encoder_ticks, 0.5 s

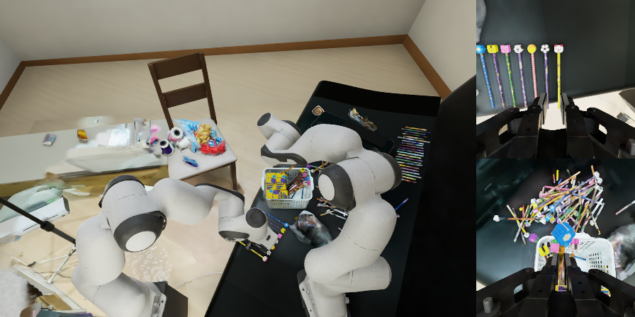R joints -11 17 26 -119 -40 112 89, 525 -349 300, -10 -53 -84, -99 11 4, 6. L joints -34 23 -31 -133 34 153 -8, 198 -113 185, 7 -3 -100, -76 65 -7, 18. Camera -155 -43 1369, 56 -2 -83, -7 -100 -3
1925,2239,2343,692,1593,3324,3059,6,1661,2314,1691,529,2436,3790,1955,18

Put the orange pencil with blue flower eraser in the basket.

2066,2458,2284,809,1419,3133,3204,0,1661,2314,1691,529,2437,3790,1954,18
